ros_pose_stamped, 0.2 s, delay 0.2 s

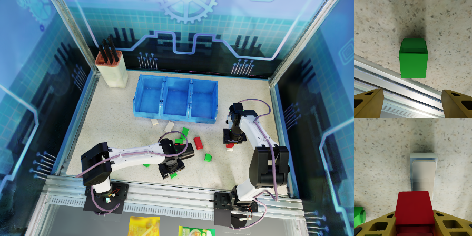R 271 -278 72, -8 -2 -100, 6 -100 1, 31. L 100 -3 75, -14 -9 -99, 53 -85 0, 54. Camera -84 -30 980, 46 3 -89, 9 -100 1
right_pose: {position: {x: 0.2714, y: -0.2783, z: 0.0724}, orientation: {x: 0.999, y: 0.032, z: -0.042, w: 0.006}}
right_gripper: {position: 0.0306}
left_pose: {position: {x: 0.0997, y: -0.0026, z: 0.0750}, orientation: {x: 0.958, y: 0.276, z: -0.080, w: 0.023}}
left_gripper: {position: 0.0543}

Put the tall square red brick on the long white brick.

right_pose: {position: {x: 0.2719, y: -0.2856, z: 0.0643}, orientation: {x: 0.999, y: 0.031, z: -0.042, w: 0.002}}
right_gripper: {position: 0.0000}
left_pose: {position: {x: 0.0992, y: -0.0014, z: 0.0741}, orientation: {x: 0.957, y: 0.277, z: -0.081, w: 0.019}}
left_gripper: {position: 0.0538}
